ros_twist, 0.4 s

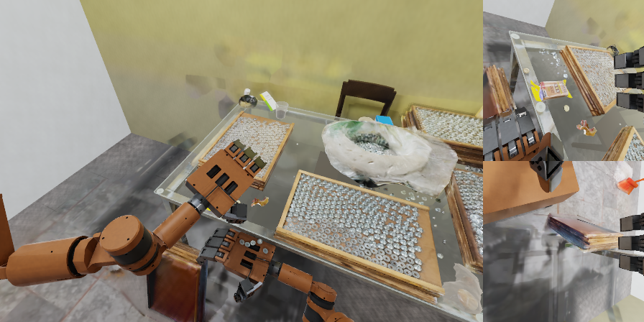R 393 31 -174, -13 -2 -99, -96 -24 13, 114, tips -129 -30 147, -226 -161 108, -202 -193 105, -176 -221 95. L 520 29 107, 21 28 -94, 96 14 25, 115, tips -132 40 142, -208 171 108, -183 201 107, -152 224 100. Base. Camera 85 2 649, 74 0 -67, -1 -100 0

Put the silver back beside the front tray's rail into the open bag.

right_twist: {linear: {x: 0.000, y: 0.001, z: 0.000}, angular: {x: 0.00, y: 0.00, z: 0.00}}
right_gripper: {position: 0.114}
right_thumb: {thumb_x: 0.000, thumb_y: 0.000, thumb_z: 0.000}
right_index: {index_x: 0.000, index_y: 0.000, index_z: 0.000}
right_middle: {middle_x: 0.000, middle_y: 0.000, middle_z: 0.000}
right_ring: {ring_x: 0.000, ring_y: 0.000, ring_z: 0.000}
left_twist: {linear: {x: 0.017, y: 0.111, z: -0.087}, angular: {x: 0.57, y: -0.50, z: -0.53}}
left_gripper: {position: 0.114}
left_thumb: {thumb_x: -0.001, thumb_y: 0.002, thumb_z: -0.001}
left_index: {index_x: 0.000, index_y: 0.000, index_z: 0.000}
left_middle: {middle_x: 0.000, middle_y: 0.000, middle_z: 0.000}
left_ring: {ring_x: 0.000, ring_y: 0.000, ring_z: 0.000}
cmd_vel: {linear: {x: 0.000, y: 0.000}, angular: {z: 0.000}}
